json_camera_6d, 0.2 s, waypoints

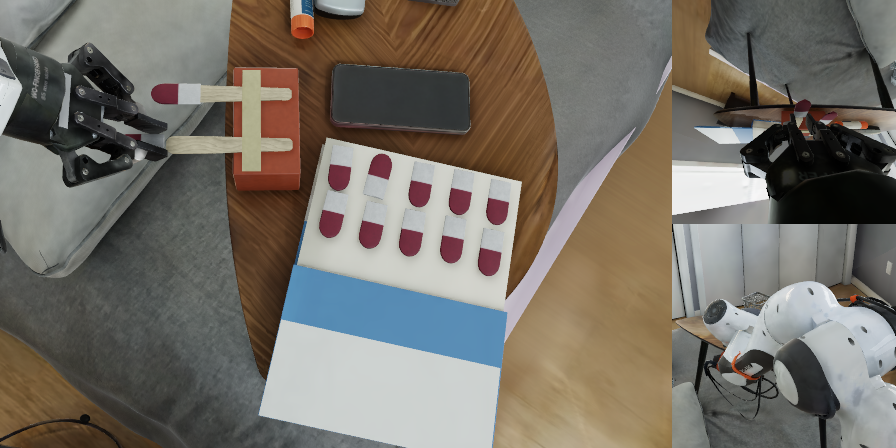R -185 -85 619, 58 18 80, -6 -96 26, 24. Camera 629, 3 -27 -96
{"arm": {"position": [-0.185, -0.085, 0.619], "rotation": [-0.815, 0.197, 0.545, -0.060, -0.964, 0.258], "gripper": 0.024}}

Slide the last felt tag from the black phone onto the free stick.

{"arm": {"position": [-0.179, -0.085, 0.619], "rotation": [-0.817, 0.195, 0.543, -0.062, -0.965, 0.254], "gripper": 0.000}}
